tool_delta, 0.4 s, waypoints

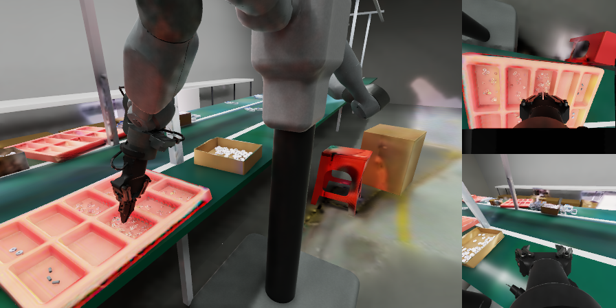R 195 220 1303, -80 58 16, 21 1 98, 89. L -263 354 484, -29 95 -11, -37 -22 -90, 6. Camera 379, 0 36 93, 100 1 0

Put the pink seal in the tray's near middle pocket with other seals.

L500499500500500499519
